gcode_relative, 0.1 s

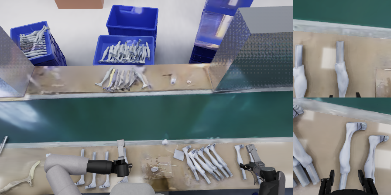R 248 -680 105, 34 -10 -93, 11 -98 15, 51. L 256 96 88, 15 1 -99, 12 -99 1, 51. Camera 78 -29 1309, 49 -2 -87, -3 -100 1

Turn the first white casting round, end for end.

M2
